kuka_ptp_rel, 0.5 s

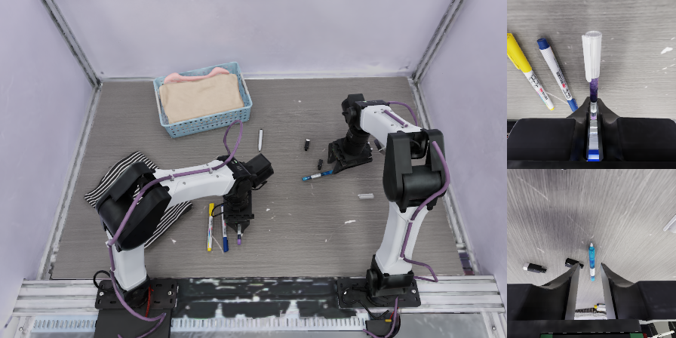R joints 5 116 81 -56 0 80, 362 -238 36, 1 0 -100, -97 -26 -1, 34. L joints -51 108 69 -50 0 -51, 175 46 31, 1 0 -100, 1 -100 0, 8. Camera -159 -9 949, 49 1 -87, 0 -100 -2

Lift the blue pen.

R: PTP_REL {A1 -0.01, A2 1.84, A3 -1.88, A4 3.70, A5 0.02, A6 -0.05}
R: GRIP(35.1)
L: PTP_REL {A1 0.06, A2 0.34, A3 -0.55, A4 1.18, A5 0.16, A6 0.12}
L: GRIP(27.1)
